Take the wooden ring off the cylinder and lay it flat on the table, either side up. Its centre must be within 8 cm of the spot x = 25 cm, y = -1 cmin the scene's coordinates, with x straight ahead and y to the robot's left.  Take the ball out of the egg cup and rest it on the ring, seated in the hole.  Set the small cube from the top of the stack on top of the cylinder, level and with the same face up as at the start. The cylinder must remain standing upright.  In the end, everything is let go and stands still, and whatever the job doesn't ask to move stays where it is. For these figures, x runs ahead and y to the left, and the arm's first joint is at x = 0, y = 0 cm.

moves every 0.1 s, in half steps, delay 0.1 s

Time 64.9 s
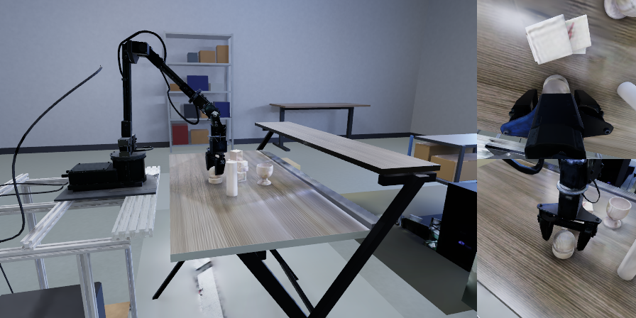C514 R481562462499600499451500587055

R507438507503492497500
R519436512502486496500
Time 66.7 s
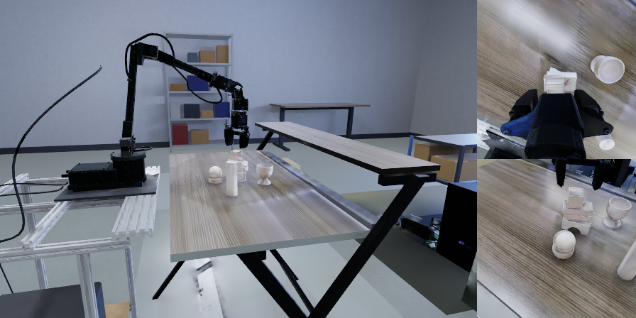C514 R498545472500600500430500571055

R499504501
hold
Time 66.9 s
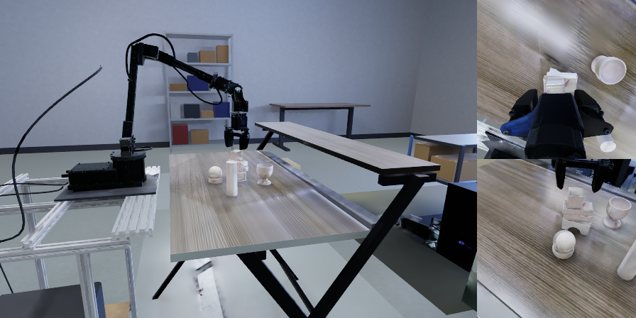C514 R498546472500600500430500571055

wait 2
R499508501
R499516501
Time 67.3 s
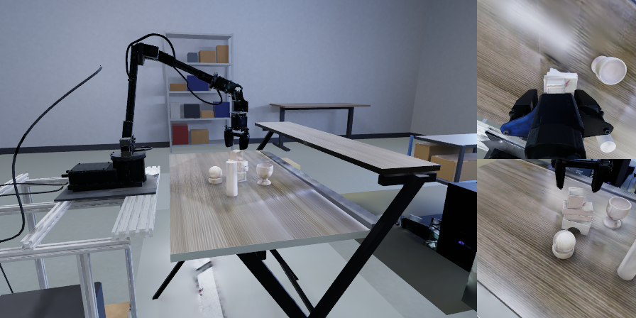C514 R498546472500600500429500570055

R499524501499498501500
R500528500
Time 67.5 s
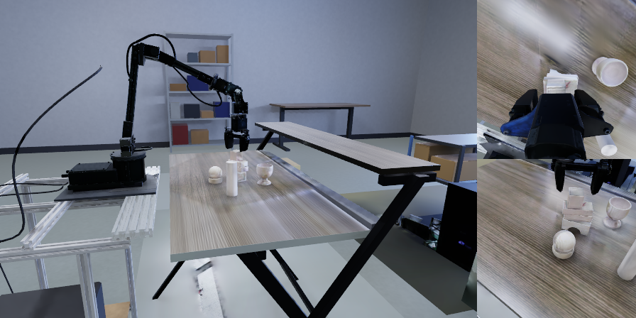C514 R498548472500600500429500570055

R497524500
R497522500499498501500
